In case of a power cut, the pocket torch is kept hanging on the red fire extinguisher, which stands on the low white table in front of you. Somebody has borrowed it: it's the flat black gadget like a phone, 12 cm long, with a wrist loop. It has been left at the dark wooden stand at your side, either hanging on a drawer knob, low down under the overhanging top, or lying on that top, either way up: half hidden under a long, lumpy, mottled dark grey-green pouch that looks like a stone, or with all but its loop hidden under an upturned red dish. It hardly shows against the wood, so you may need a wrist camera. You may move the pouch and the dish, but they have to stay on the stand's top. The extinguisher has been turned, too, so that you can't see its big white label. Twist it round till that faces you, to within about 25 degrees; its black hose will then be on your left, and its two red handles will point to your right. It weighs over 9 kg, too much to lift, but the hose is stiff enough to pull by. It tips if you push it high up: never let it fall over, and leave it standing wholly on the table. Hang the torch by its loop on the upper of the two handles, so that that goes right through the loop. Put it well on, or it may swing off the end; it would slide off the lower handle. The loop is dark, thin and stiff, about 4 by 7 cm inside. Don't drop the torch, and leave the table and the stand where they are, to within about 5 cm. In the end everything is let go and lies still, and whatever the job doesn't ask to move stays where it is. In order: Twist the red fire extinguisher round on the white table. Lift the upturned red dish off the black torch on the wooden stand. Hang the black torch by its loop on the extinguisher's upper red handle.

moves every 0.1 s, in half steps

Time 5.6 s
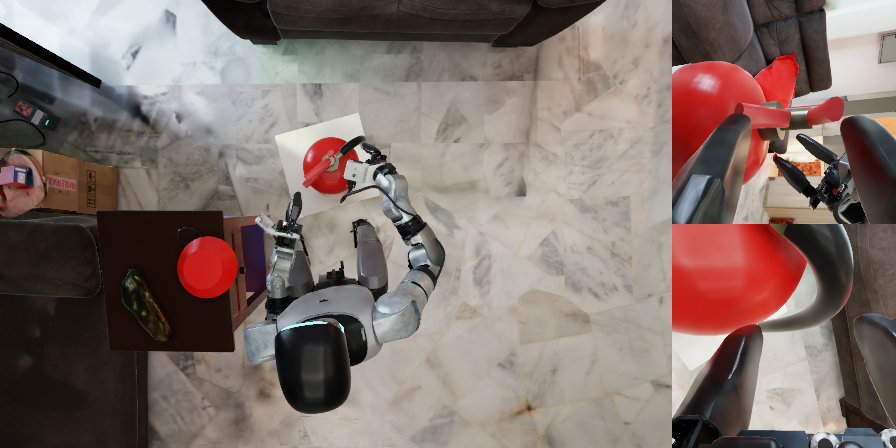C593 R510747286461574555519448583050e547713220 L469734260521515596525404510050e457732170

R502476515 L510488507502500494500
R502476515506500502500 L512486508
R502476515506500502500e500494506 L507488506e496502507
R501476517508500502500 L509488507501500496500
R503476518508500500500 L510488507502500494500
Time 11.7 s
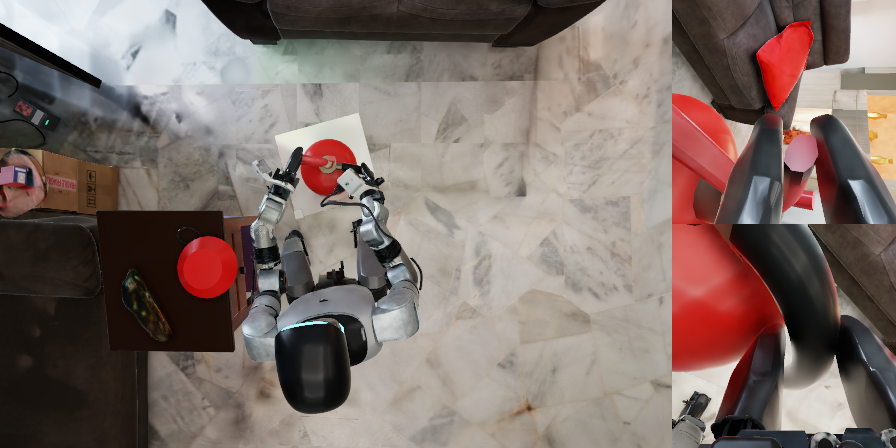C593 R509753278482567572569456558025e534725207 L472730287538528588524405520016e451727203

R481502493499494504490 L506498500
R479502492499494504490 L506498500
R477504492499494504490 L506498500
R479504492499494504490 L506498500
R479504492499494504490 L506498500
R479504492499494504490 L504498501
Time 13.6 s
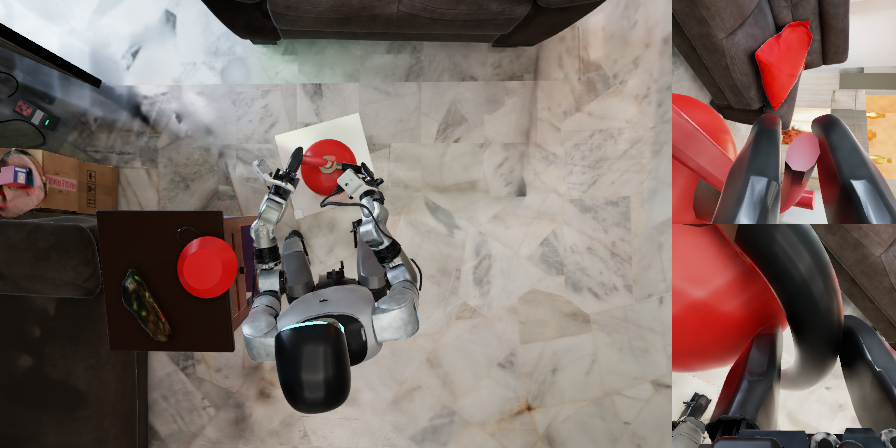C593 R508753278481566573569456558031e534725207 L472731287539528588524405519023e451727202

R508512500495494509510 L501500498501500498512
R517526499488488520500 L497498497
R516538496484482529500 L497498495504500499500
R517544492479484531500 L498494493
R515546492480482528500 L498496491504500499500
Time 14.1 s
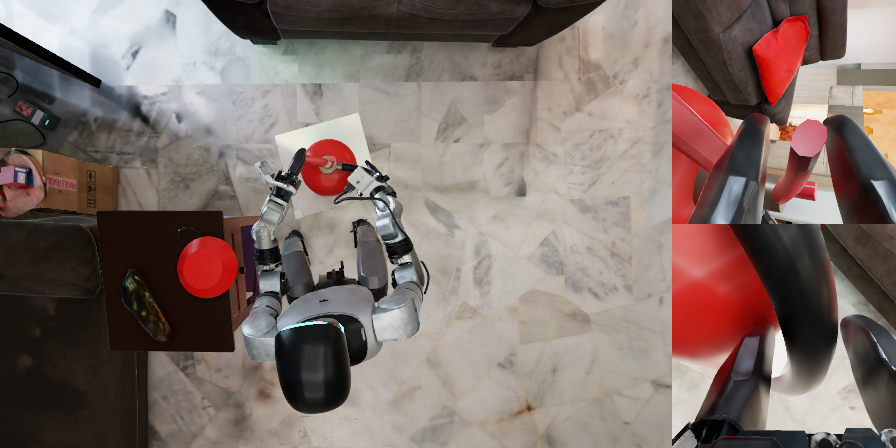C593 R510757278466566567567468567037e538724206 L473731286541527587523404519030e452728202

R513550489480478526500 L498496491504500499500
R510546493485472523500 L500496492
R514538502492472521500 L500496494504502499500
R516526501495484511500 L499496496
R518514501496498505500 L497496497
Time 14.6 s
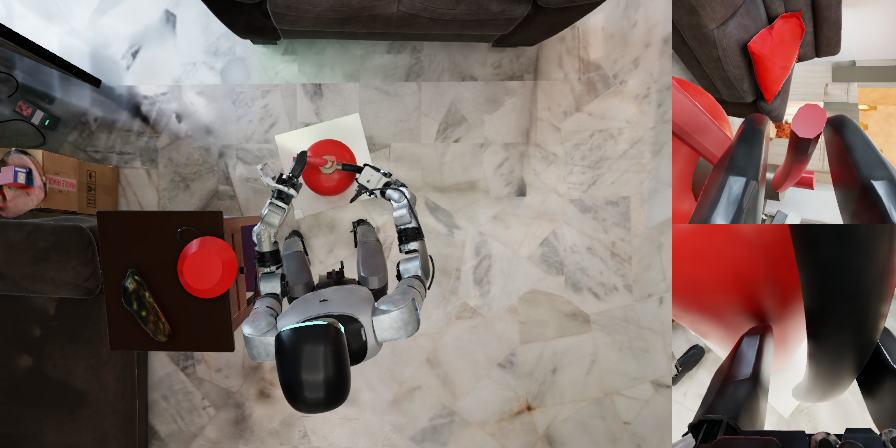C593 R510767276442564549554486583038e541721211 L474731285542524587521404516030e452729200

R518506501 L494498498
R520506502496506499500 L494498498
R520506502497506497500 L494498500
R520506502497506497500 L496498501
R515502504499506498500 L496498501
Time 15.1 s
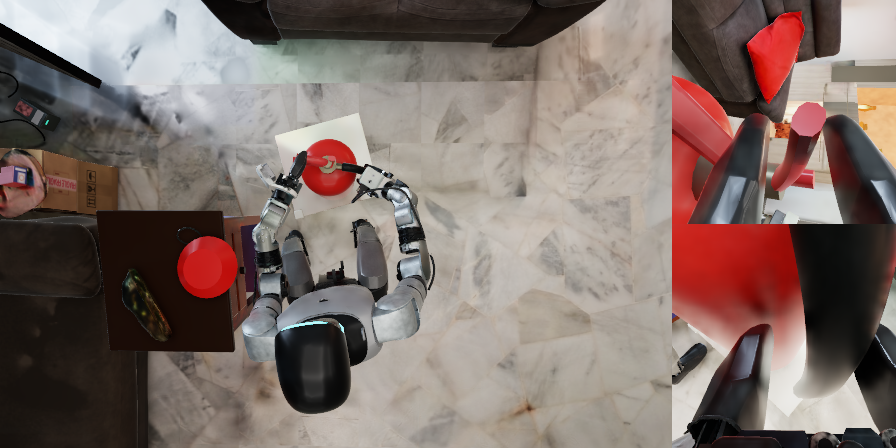C593 R510767276441565548554487583038e541721211 L474731284542524587521404516030e452729200

R512500503
R509500505
R505498504
hold
hold
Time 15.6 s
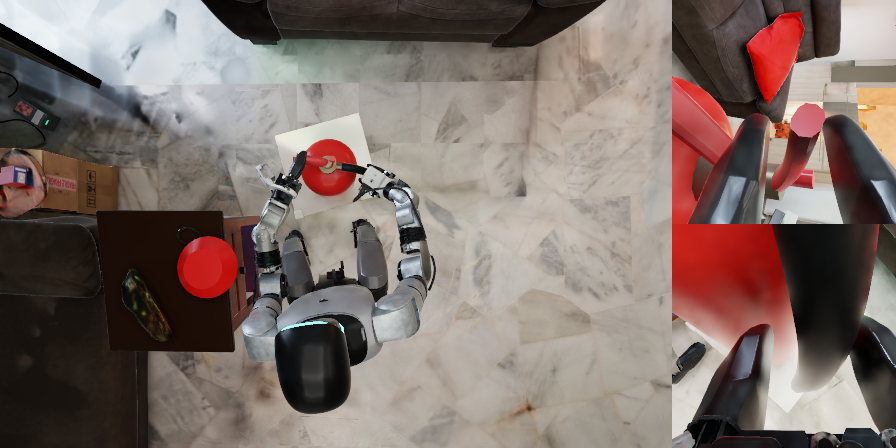C593 R512768276443566549556487582038e542721211 L474730284542524588521404516030e452729200

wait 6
Re522484510
Re542466522
R493504494e549452533
R489510488495500503500
R501514490494502500500
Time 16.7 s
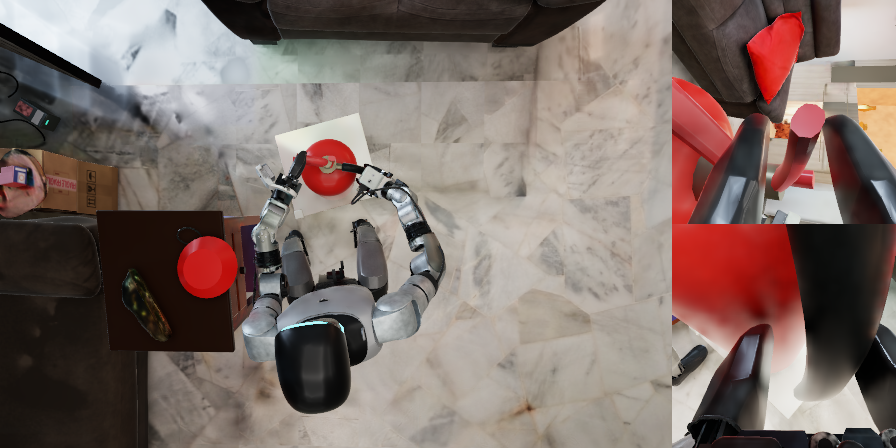C593 R510767276441564548554487583038e548716215 L474730284542524588521404516030e452729200

R515506500499506498500
R518504503499504496500
R515502504
R509500505
R505498505
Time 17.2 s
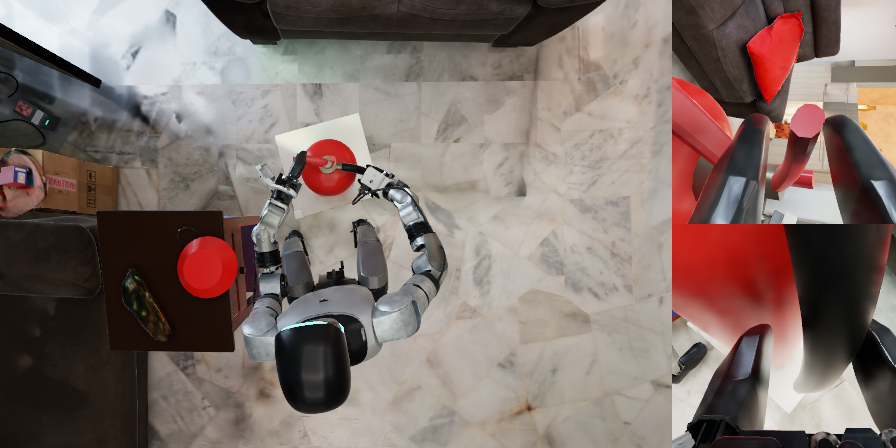C593 R512768276442566549556488582038e549715215 L474730284542524588521404516030e452729200

R505496505
R503498503
hold
hold
hold
R502498499500502500473 L502500501500500500470
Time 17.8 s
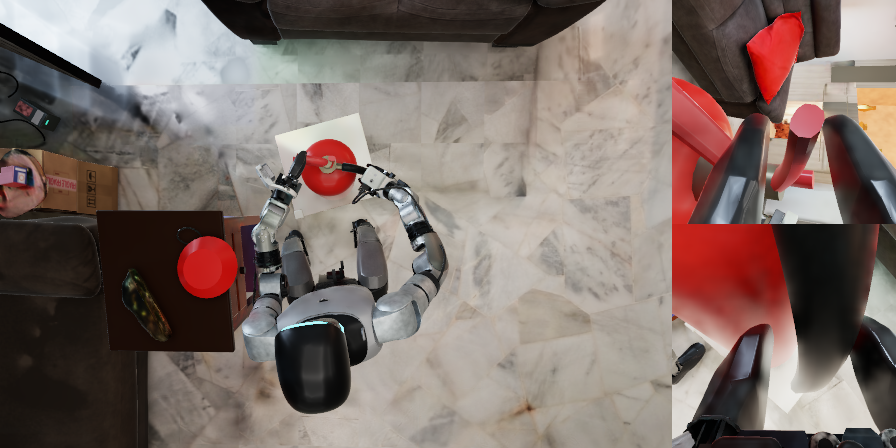C593 R512768276443566550556487582033e549714216 L474730284542523588521404516023e452729200

R502496494500502500473 L502498501500500500470
R502498494500502500485 L502500501499500502484
R498498491498498501488 L500502500499498502484
R493502488497496503488 L501488502504498499484
R489506480495494505488 L500474506509498498490
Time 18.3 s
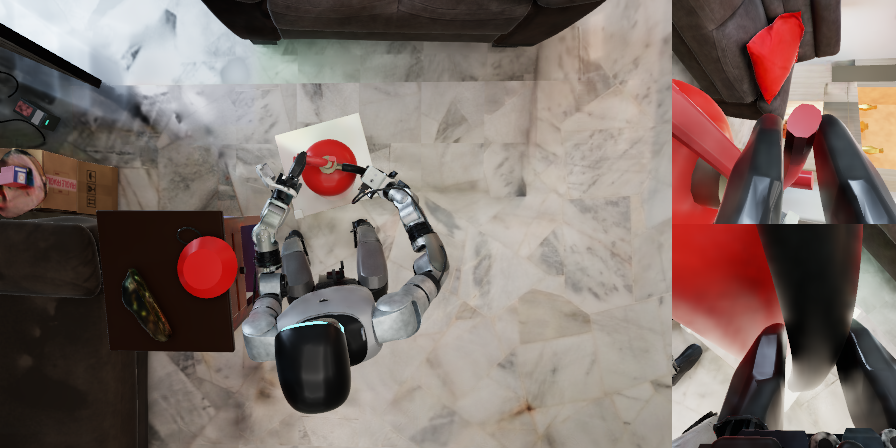C593 R513767276445566551558486580023e550714215 L474730285542524588522404515016e452729200

R484508475492492506490 L502460509512498495490
R480512467490490507490 L504446514517500492490
R468514451487494511490 L507432521519500493490
R455516437484498512490 L513418529521500493490
R448512433484504514490 L514418531516498496490
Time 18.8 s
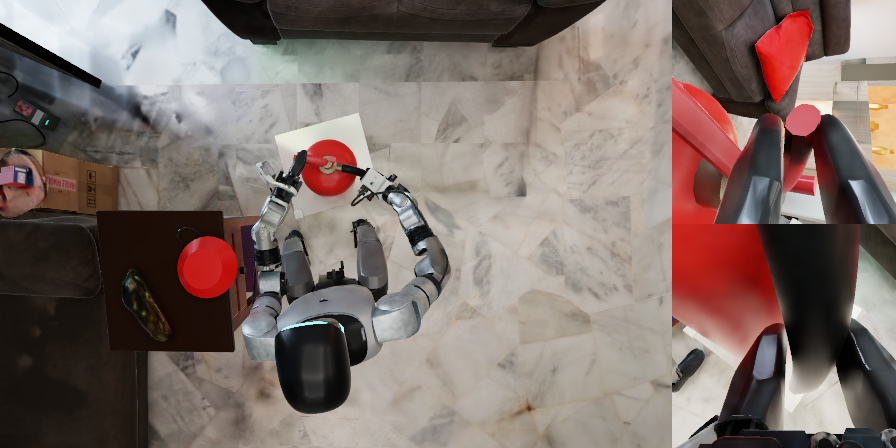C593 R512767274446565554562488577023e551715213 L474730286541529586526406519017e452728202

R441510431484504514490 L516418532515498498490
R436508432484504514490 L520418531515500498490
R432506433485504517490 L526418532516502501490
R429504434484502518490 L529420531516504501490
R426502438486502519490 L533420530518506501490
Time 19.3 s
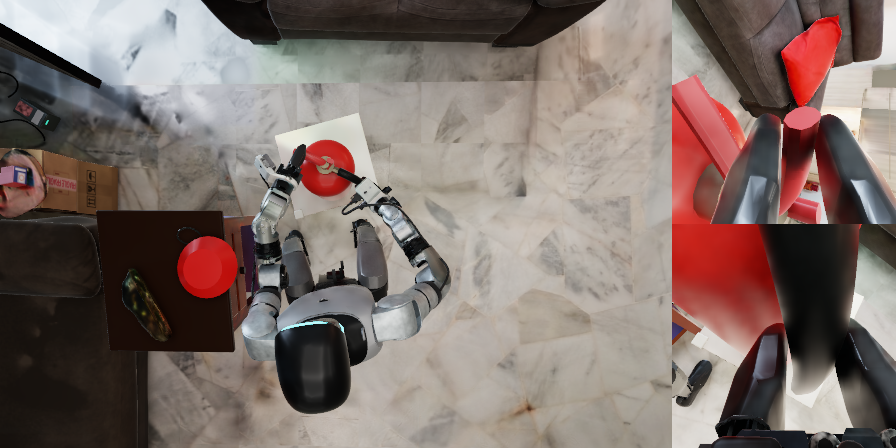C593 R509767269453565560573490568022e551717207 L473731289535542584535411530018e452725207

R426502439486500519490 L537420529518508503490
R422500438486498521490 L540420528520510504490
R419498440486496521490 L545422525520512504490
R417496441486496521490 L547422524522514504490
R411494439485494523490 L551422525522516504490
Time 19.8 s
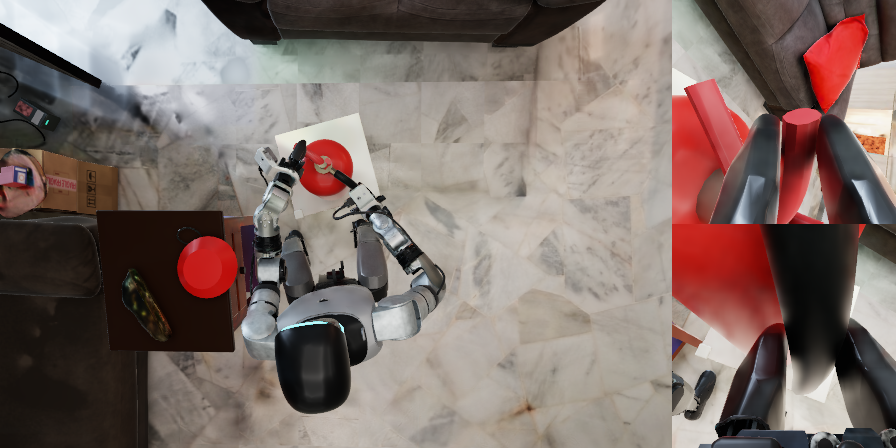C593 R506767265460565565580490559022e549720203 L473731291530551581545418535019e452722211

R405494440486490527490 L554422524522518504490
R401490439486484529507 L558424523522520504490
R399488438487480532500 L560424521522522504490
R393486437485476531509 L565424520522524504490
R389484437486476534500 L567426519520526504490
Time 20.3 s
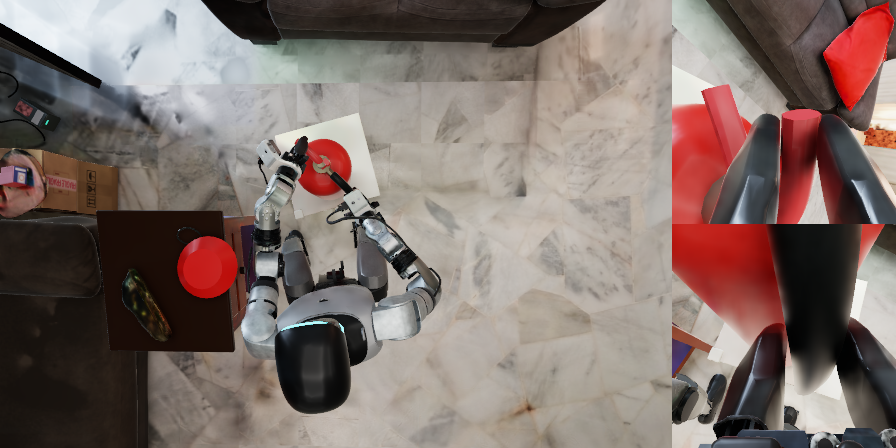C593 R502767262462565566583493555024e547722200 L473732293526558577557426537019e451718215

R388482439486476535500 L568428517519526505490
R388478439486478535500 L570430516519528505490
R388476441486478535500 L571432514517528505490
R389474444488478534500 L571434514517530505490
R394470449490478535500 L569438513515528504490
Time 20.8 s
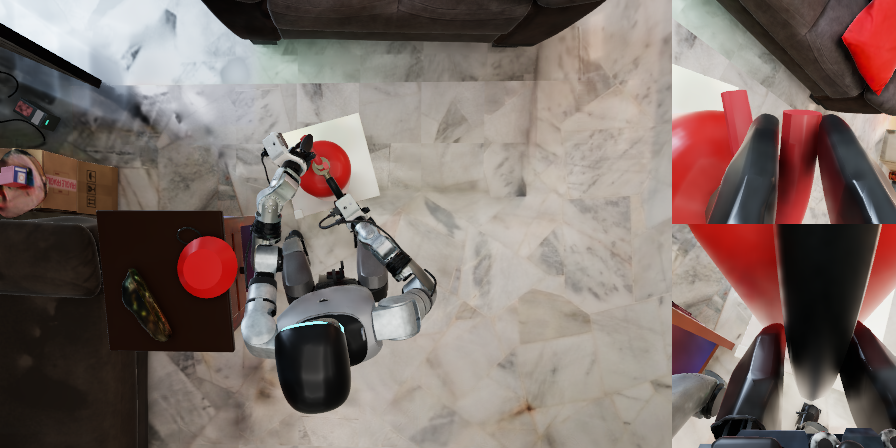C593 R494768257456566561582502557025e544723199 L476732294524566572571438533020e451713220

R399466455493480533500 L567442515515528504490
R400464457493480533500 L565444514513528504490
R400462457493482533500 L565446512513530506490
R403460460493482531500 L564448510513528504490
R405458463495482532500 L562452509513528504490
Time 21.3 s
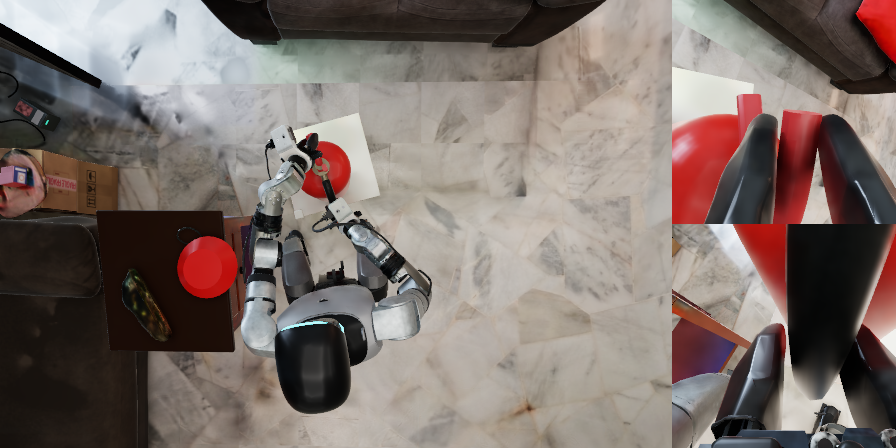C593 R488767254452566558581509558025e542725198 L479732295523571567583450525022e452708224

R407458468497482532500 L559452511516524501490
R411456471498482530500 L557452510519522497490
R433464479500488523500 L538462511516514494490
R454472487501492517500 L522474510512508495490
R486486498502498507500 L494494507504500501490
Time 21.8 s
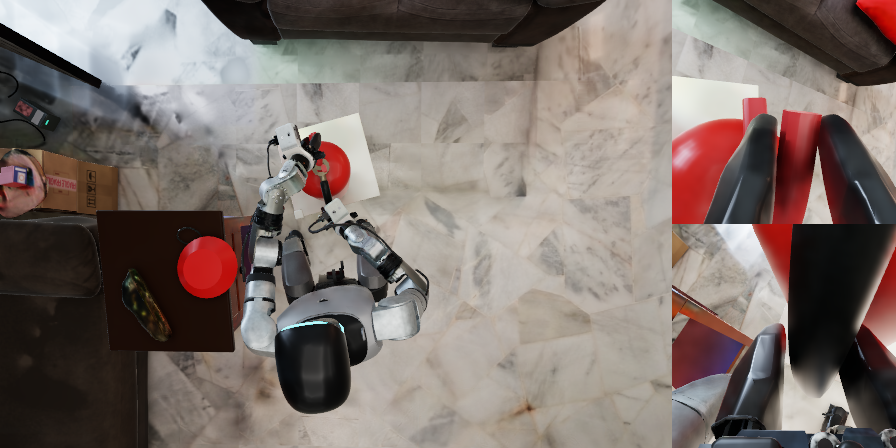C593 R485767253450566557581511558024e540725199 L480732295523571567587454519022e452706225

R516498511505504495500 L465514505498492508490
R512498510505504497516 L467512505498490506519
R507498504503504497517 L476508504499492504519
R502500499501502498510 L478508504499492504516
R497500495 L489504501
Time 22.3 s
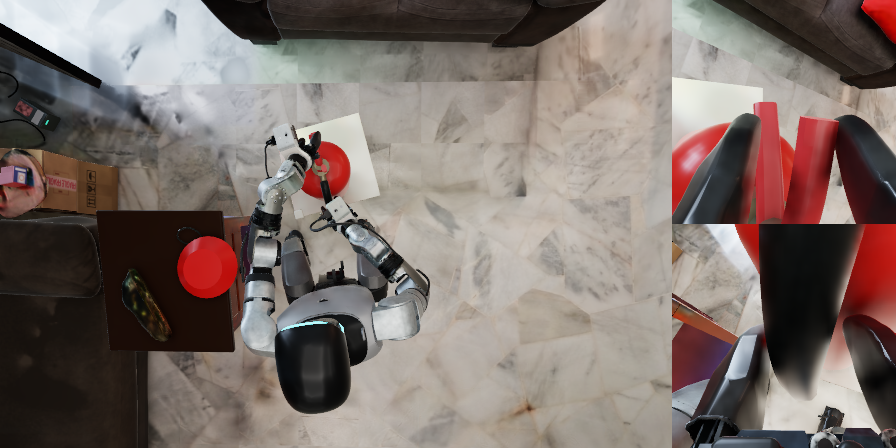C593 R487766254452565559582509556039e541725199 L478733296521571567587455520039e451706224

R495500495 L491502502
R493500494 L493502502
R495500495 L493502502
R495500495 L493502502
R497500495 L494502500
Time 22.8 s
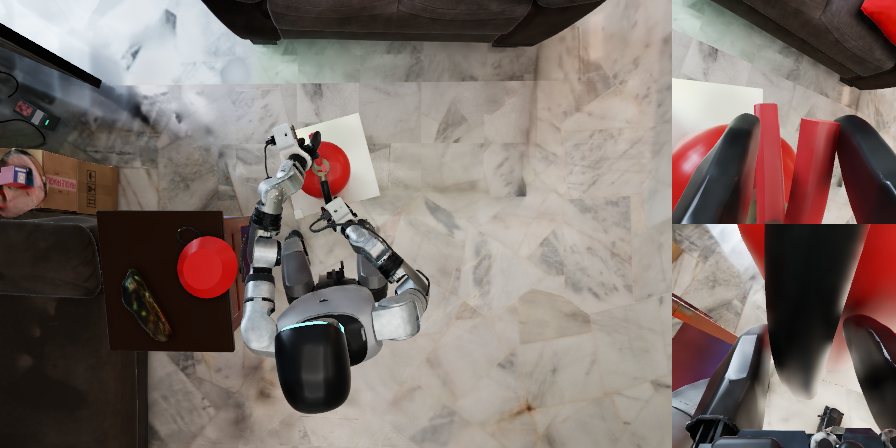C593 R487766254452565559582509557039e541725198 L478733296521571567587455520040e451706224

L496500501
L496500501
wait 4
R510490474 L500476485
R519478449 L502450470
R528460444499498502500 L505434452500502500500
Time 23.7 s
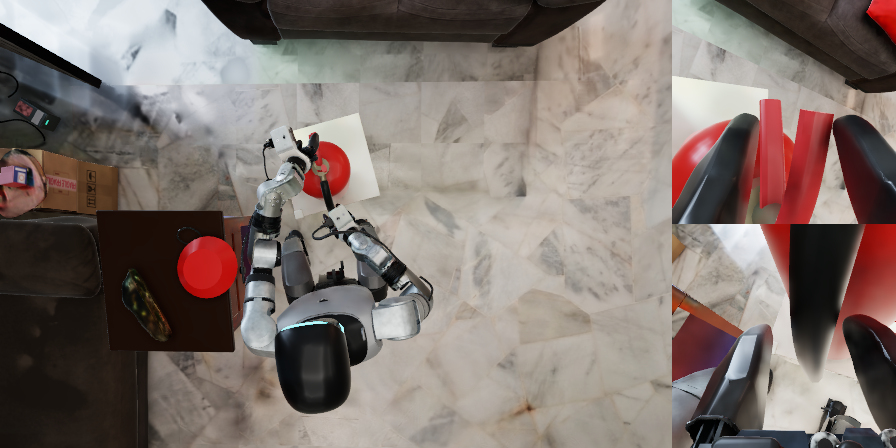C593 R488766249452566558582510557039e543724194 L477730294517572567587457523041e451707224

R532448453499498504500 L512430443502508499500
R535436485492500508500 L516448438504516499500
R535428510486500513500 L516468436506520500500
R535430522482500512500 L516480438508524502500
R528436535482504512505 L514494442509522505500
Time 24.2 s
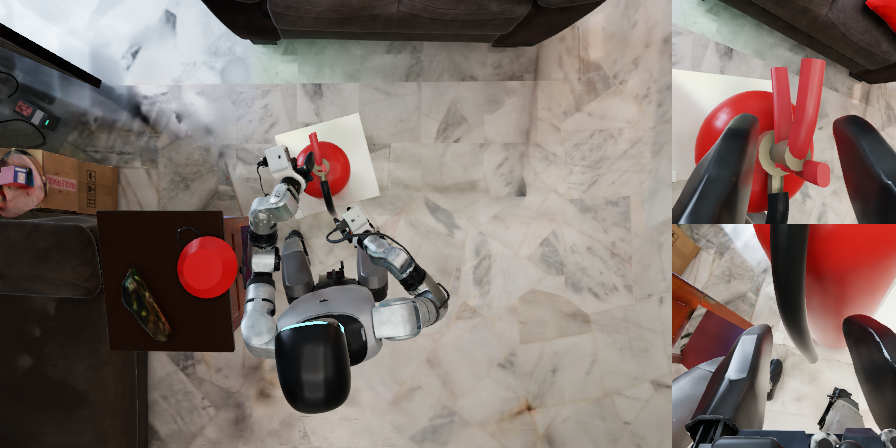C593 R497751247449567553581518556040e551720194 L474722280517572567590461519041e449714219

R518438547485506510505 L514510442509522507500e503540466
R516442552485508508500 L514520444509522507500e503542461
R514450554485510508500 L515520448510520507505
R508454558486512506500 L520522452512520508505
R505456562488512507500 L522526452510520509500
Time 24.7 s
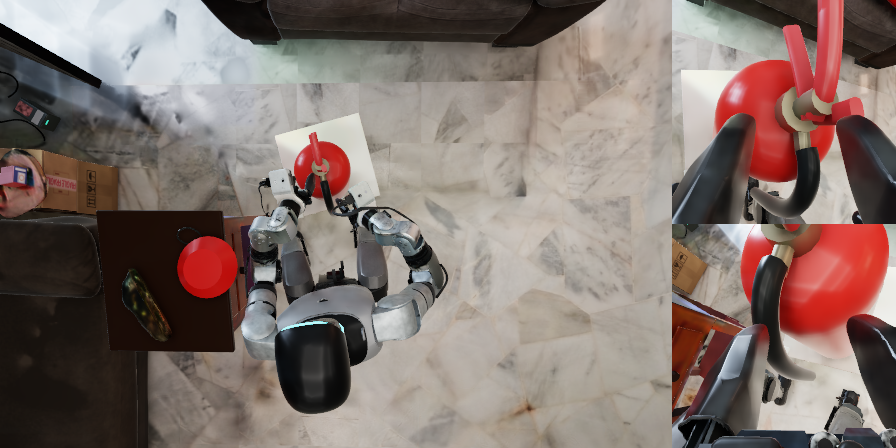C593 R499740259449568552583524550043e549719207 L474727270518570569594467510045e449722211

R503456561488512507500 L523526455509520511500
R503456563490514506500 L528524454509520511500
R502454565490516506500 L530524454507520510500e488520463
R500454566491516504505 L533524451507520512500e488518463
R497454568491518504505 L538528446505520512500
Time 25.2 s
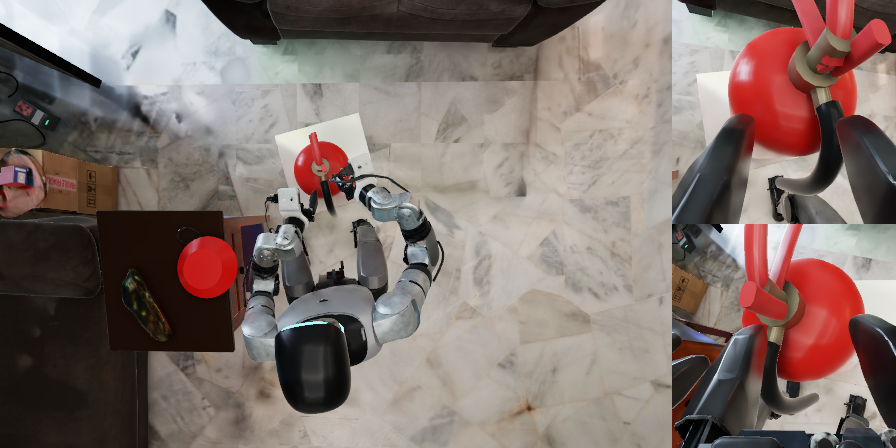C593 R497729274452570554587529540046e544712223 L475735260515569571598479499045e446727201

R494456567491516502500 L544528446504522509500
R481468565491516502500 L542538446502522509500
R470478562492516500500 L543550444498524508500
R465486559492516498500e436472542 L541556445498524508500
R467494549495514495500e437478532 L536554454496522505500
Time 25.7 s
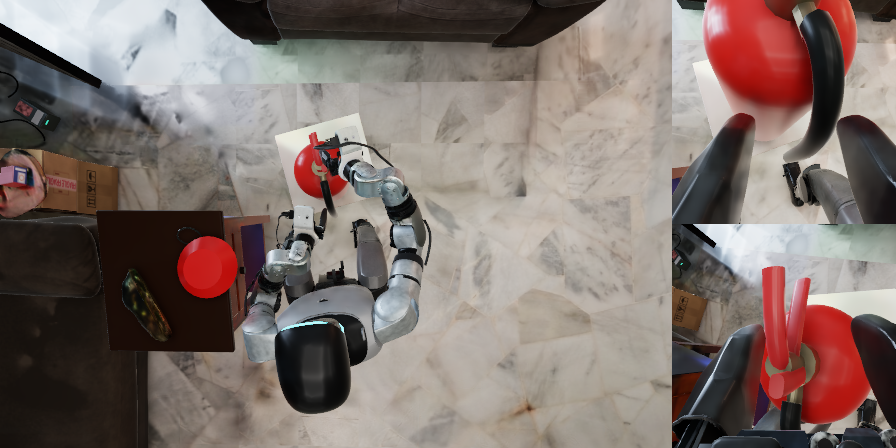C593 R491723286457572554590531532047e535705234 L480744250516571569599487489045e446730192

R473500538495510495500 L533548464498518501500
R481500532497508495500 L529540471496514499500
R480498526499506498500 L527536472494512498500
R487496515 L525524478495510496500
R488494513 L522522479495510496500
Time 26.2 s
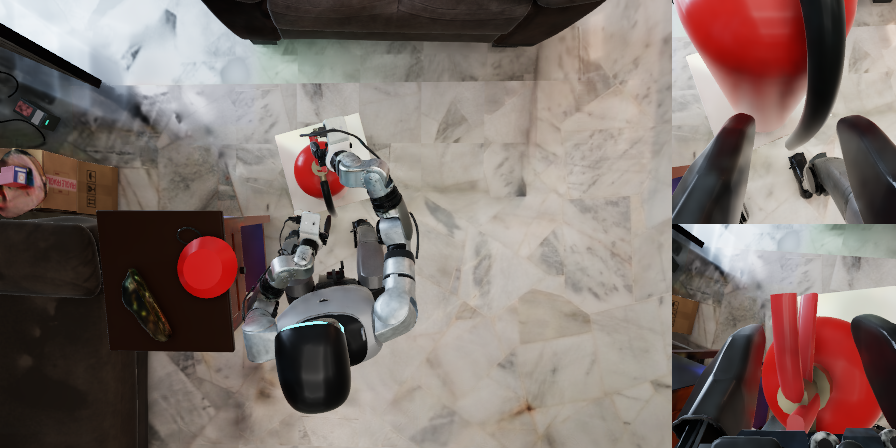C593 R485725291462576553592528527047e527702237 L482752246518572567598491483045e444731187

R485490515 L520522481495510495500
R485490515 L521522479493510496500
R488490513 L521520479493508494500
R488490511502502501500 L522518479495508495500
R487488511 L522518481495508495500
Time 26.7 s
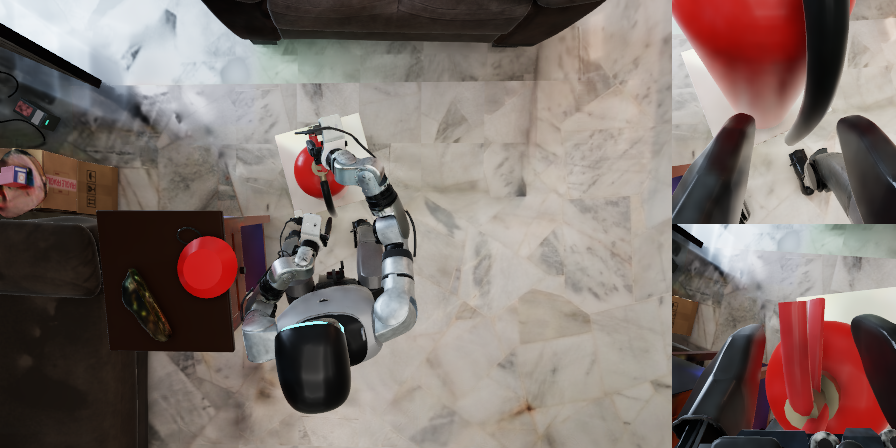C593 R483726292462576553592528526047e525701238 L483756244519573566598492481045e443731186

R486488513 L520518481495508496500
R488488513 L520518481493508496500
R493486510 L519512483493506494500
R496484507 L518508482495506495500
R496484507 L517506484495506495500
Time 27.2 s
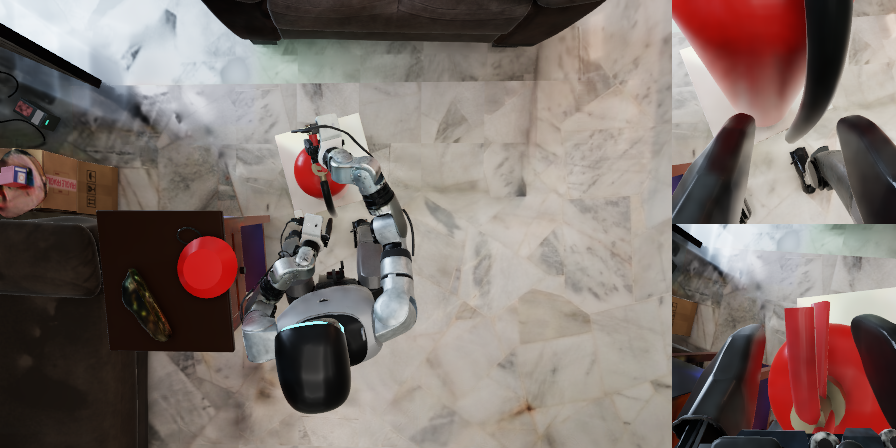C593 R481727293463576553593527526047e524700238 L483757244519573565598492480045e443731185

R496484507 L519504485495506495500
R496482507 L519504485495506495500
R498488506 L516504486495506495500
R501492504 L513500491497504495500
R501496502 L507500496
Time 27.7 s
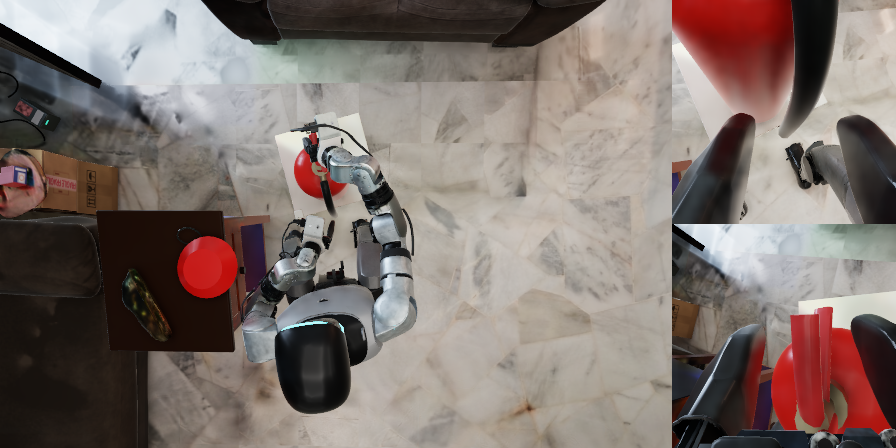C593 R481725294462575554593527526047e524699238 L484758242522574563597490478045e443731185

R501496502 L505500497
hold
hold
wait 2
R492518500498502499500 L509516521507500498500
R484536499 L519532543514500496500
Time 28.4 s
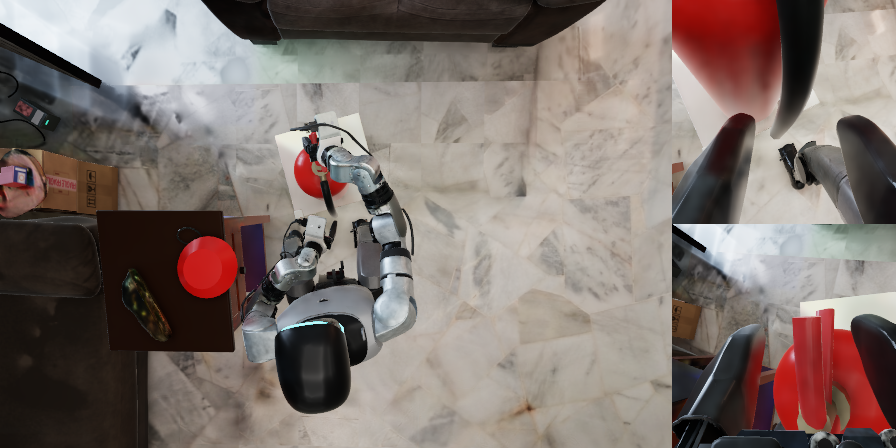C593 R480726294462575554592529526047e523700238 L487760243525573564596487477045e443731185

R479552500 L518546561519498499500
R479560500 L519548566521498498500
R487542501499502498460 L511532543515498500476
R496524499499502498460 L500516521508498502476
R501512496500500500466 L495502509503500503486
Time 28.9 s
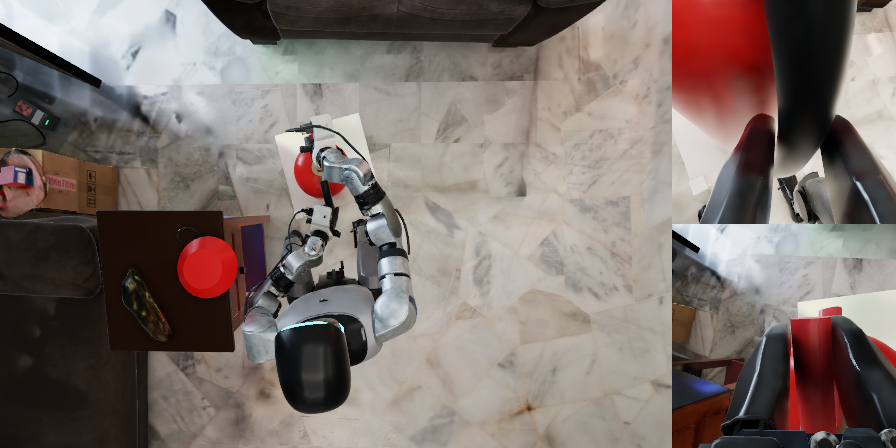C593 R478733295464575555593527524019e521701238 L490767251526567570596487477023e446731188

R495508495499498502482 L496498507
R495506495499498502481 L496498507
R495508495498498501481 L496498507
R495508495 L496498507
R509510498499502498490 L485502508503496505500
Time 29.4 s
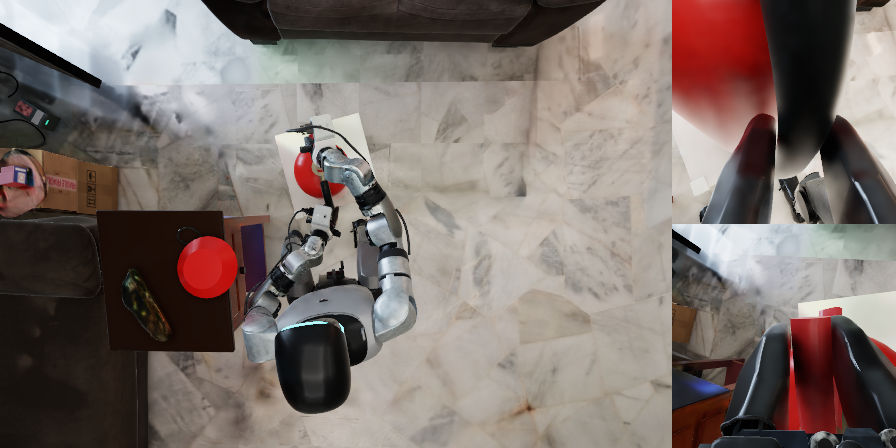C593 R478733295463575555593527524019e521701237 L490767252526566570596487476023e446731188

R520512504500506494490 L474504509504492509500
R533516509499508489490 L464506511503490511500
R546518513499512487490 L453510512502488515500
R558522514494520490490 L438508514503486518500
R570524518492528492490 L418508516506486523500
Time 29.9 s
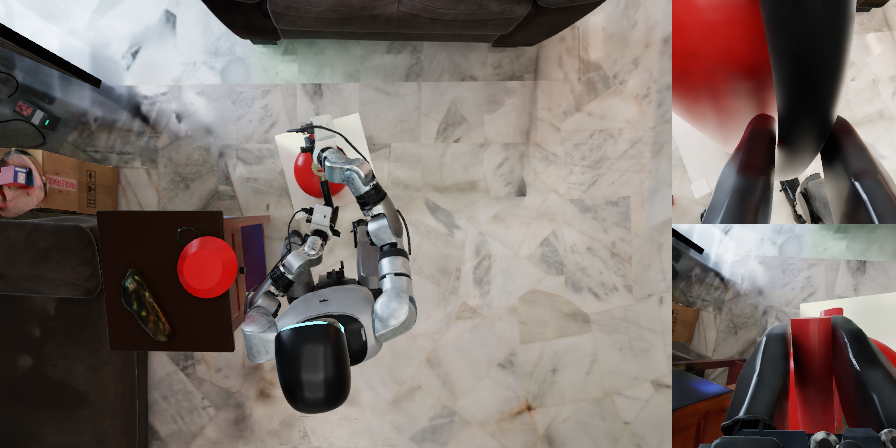C593 R478733295462574555593529524019e522702237 L490767252526566570596488475023e445731188

R574528517488534497490 L410506518506488524500
R571528512486534498490 L405506519506490524500
R567530506485532500490 L410504518506492524500
R566532502484530499490 L409502520506492523500
R561532498486530504490 L409500522506492523500
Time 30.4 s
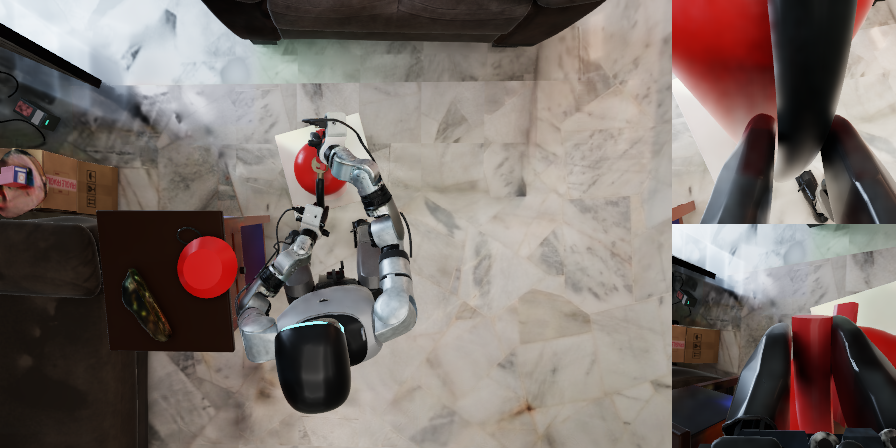C593 R482733297462573557590542506019e523705236 L482767253527565571595493470024e439729188

R557534497488528507490 L408498524506492523500
R553532496489528509490 L407496528508492523500
R550534493488526511490 L406496530508490523500
R546534492488524513490 L405494533510490524500
R544534492488522513490 L403492535510490524500
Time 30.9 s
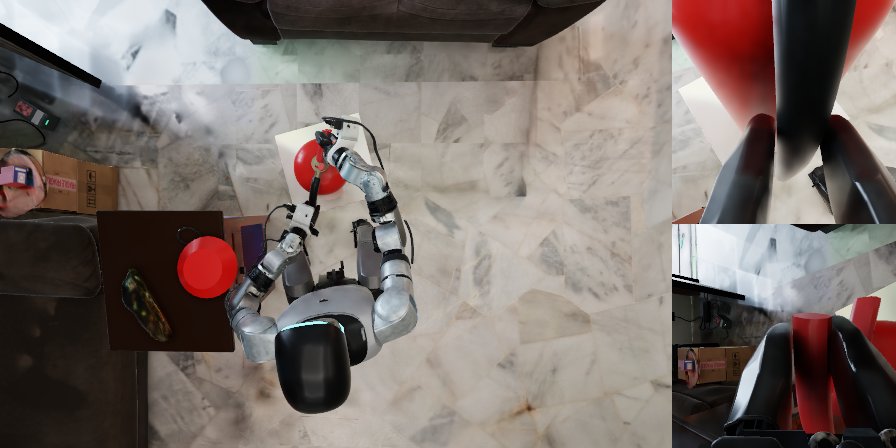C593 R484733297456566561580560494017e525710232 L476767253530566569593497463024e433726189

R540534491488518513490 L404490537510492522500
R537534488488518513490 L406486540512492522500
R535534487488516513490 L406484544512492522500
R533532486488514513490 L405482548514492523500
R529532485488512513490 L407482550514490523500
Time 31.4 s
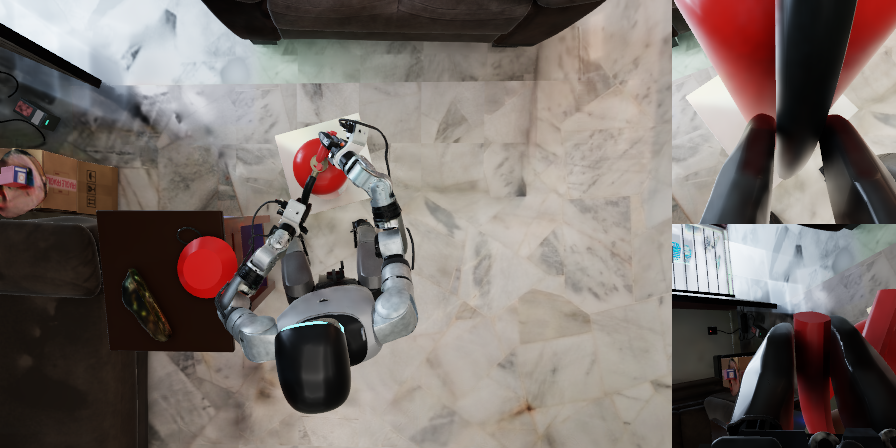C593 R486733296449557564566574487016e527715227 L470767255534566567589500454024e428723190

R527530485490510514490 L406478552517490521500
R523528484490508514490 L408476553517490521500
R519526483489506516490 L408474555517490521500
R516522482491502516490 L408472559519490522500
R512520480493500519490 L410470562519490522500
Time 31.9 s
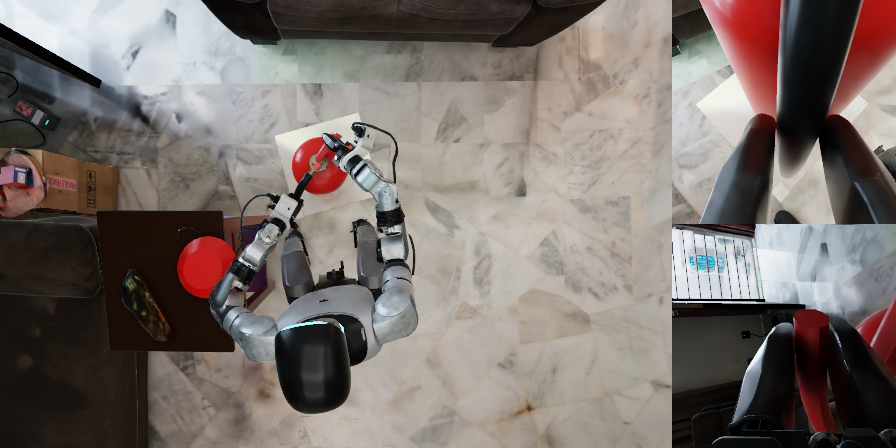C593 R487733295442547567551584484015e528718224 L464766259537566565586504448024e426720192

R508516479495498519490 L414468563521490521500
R506512479496496520490 L417466564520490518500
R502508478500492521490 L421464565522492519500
R498504477502490521490e498510485 L423462567522494519500
R494498476504488522490e497508489 L427460569522494517500
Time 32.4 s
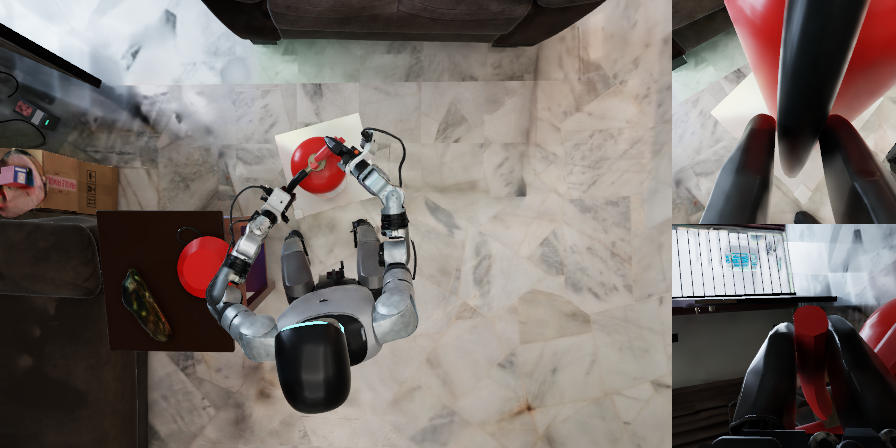C593 R488733293435536567537592487015e529720221 L459766263538566565582508444024e424718195

R494494477507486521490 L430458570521494514500
R492490477509484519490 L436456571521496512500
R490486476511484520490 L442454571524496511500
R490486476510486517490 L448454573524496511500
R488484476508486515490 L452452574523496508500
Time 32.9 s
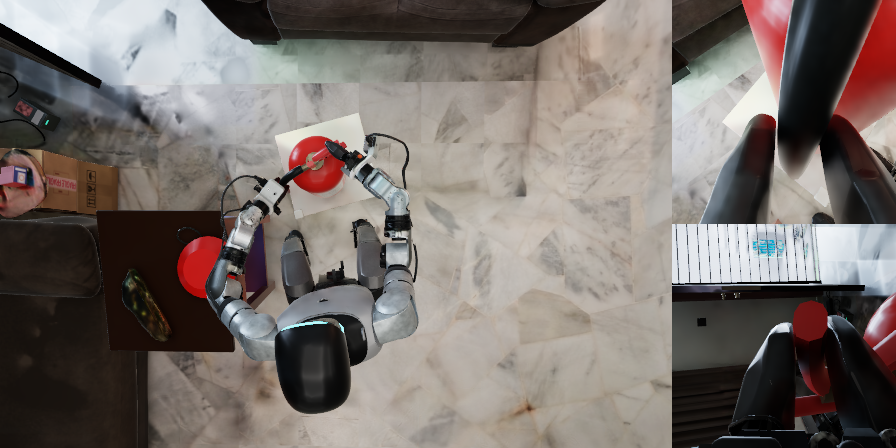C593 R488732290427524564526596494015e530720219 L455766269541566562577512437024e426716201

R485482473506484514490 L456452575523496508500
R483480470506484514490 L458452575524498509500
R480476467508482515490e493504494 L462450576525498507500
R479474465510480515490e493504494 L466450578525498507500
R480472467513482514490 L467448578525486507500
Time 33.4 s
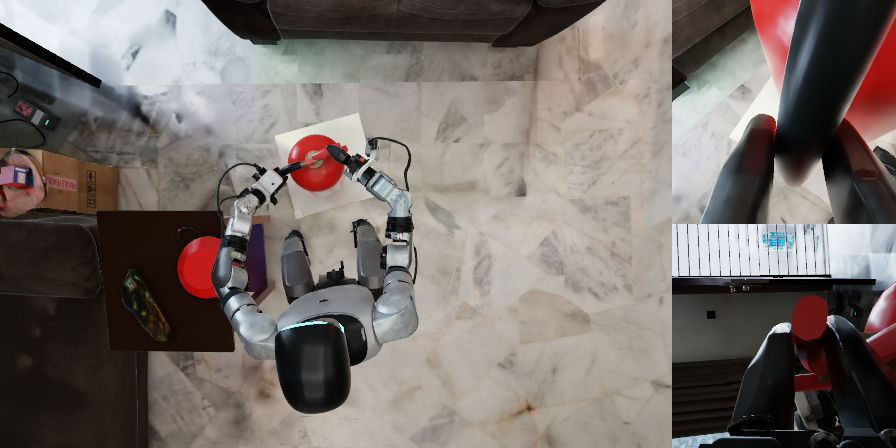C593 R488732288424519562522597496016e530721218 L454766276546565560571514431024e429715208

R475470464515480515490 L469448579526476510500
R472466465517482513490 L472448577526466510500
R471462465519480514490 L474448576526460511500
R469462464517480513490 L479446573524456509495
R467460464515480515490 L483444568523456507505
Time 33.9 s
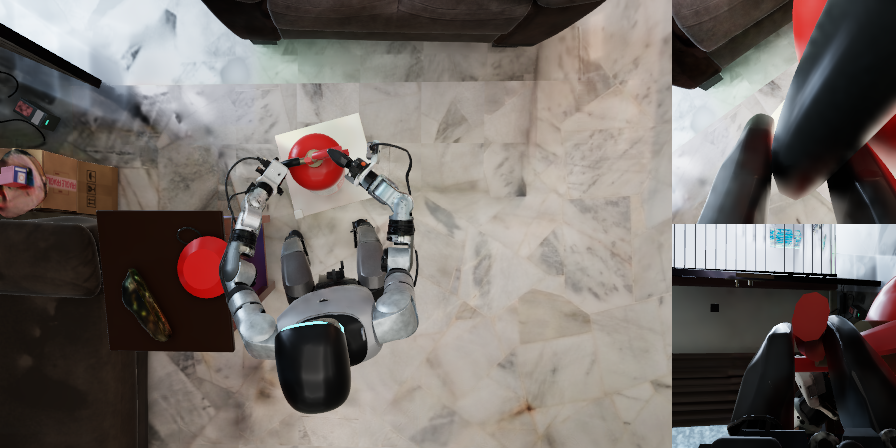C593 R489732286423515562522598503016e531722216 L454766284528565571581524446025e434715211

R471466471511484512490 L481454551518468503500
R477472477509486511490 L484464535513482499500
R487484486505490505490 L483484516504490499500
R496496493503496503490 L481502501498490499500
R494494492503494503525 L482500503498492499515
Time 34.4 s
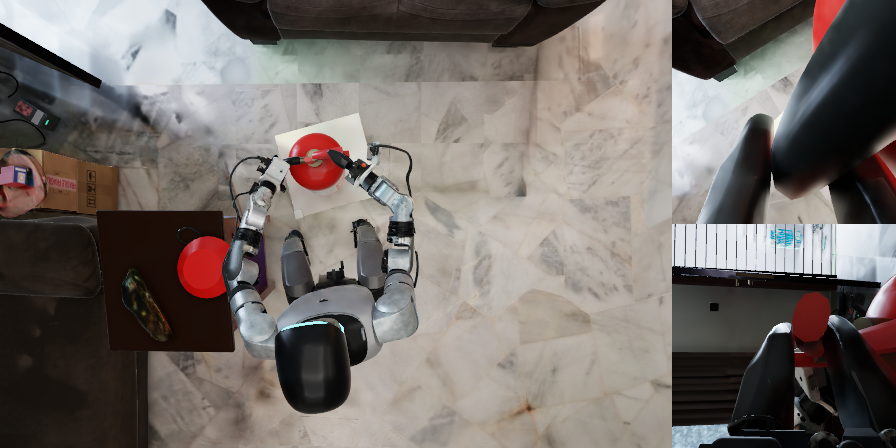C593 R489731285423514562521598504018e531722216 L453766286521564573584526453028e436716212

R493494490503494503525 L482498503500492500515
R492496492499494502519 L487498503498494499510
R497500497 L493494504
R497500497 L495496503
L495492505
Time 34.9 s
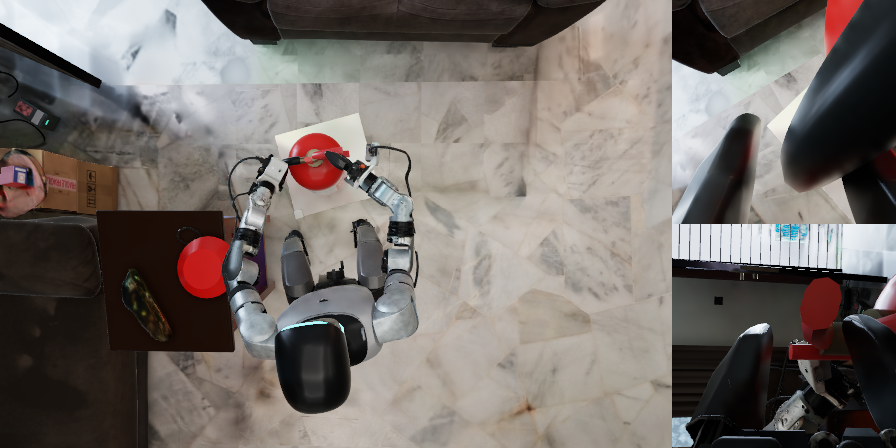C593 R488731284421513560520598505039e531722216 L452767285519565573585526455039e436716212

L495494505
L496494505
L495496503
L496498501
hold
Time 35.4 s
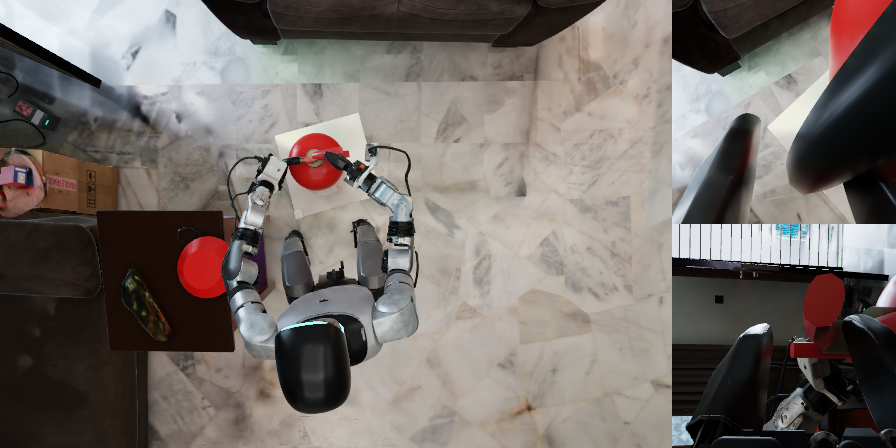C593 R488731284421513559520598505039e532722215 L452766286519565574586525455039e435716211

hold
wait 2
R522508479 L487502473
R544516461 L475506447
R536510467 L483502456
R531506471505500497500 L487500459503500505500
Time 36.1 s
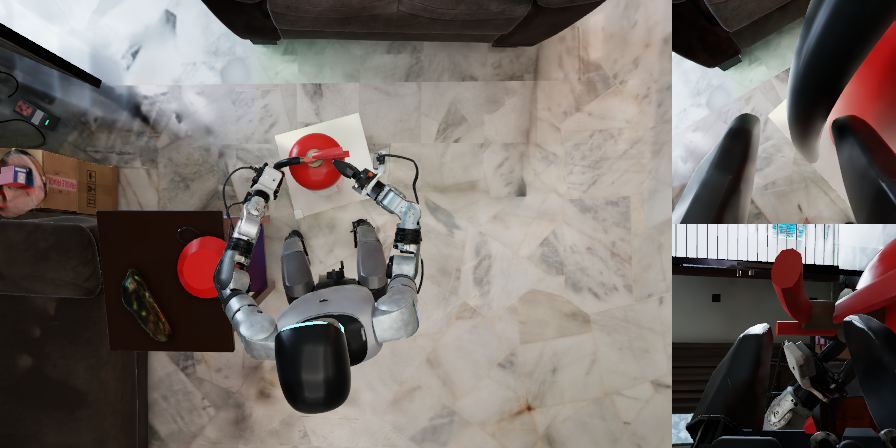C593 R493733279421514559521598505039e535724211 L448766279518565574586526455040e429717205

R535514466504500493500 L481500449504500509500
R539526465505500483500 L483502437504502522500
R531530471507498475500 L491496443507504533500
R524536475509498469500 L495496445507504541500
R524540475509498467500 L489498443508502544500
